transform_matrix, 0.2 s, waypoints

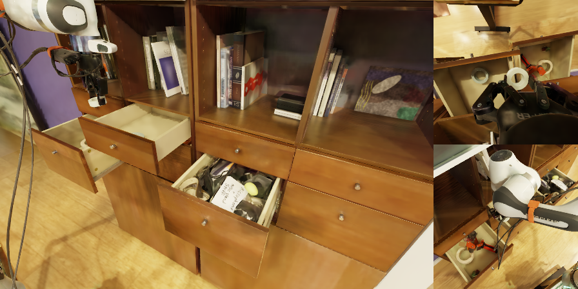R 501 169 33, -8 3 -100, 10 99 2, 59. Camera 101 -595 320, 72 44 -53, 53 -85 2
matrix: -0.992 0.102 -0.077 0.501 0.099 0.995 0.030 0.169 0.080 0.023 -0.997 0.033; gripper: 0.059

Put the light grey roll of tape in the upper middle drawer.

matrix: -0.993 0.080 -0.091 0.506 0.079 0.997 0.016 0.129 0.092 0.009 -0.996 0.033; gripper: 0.019
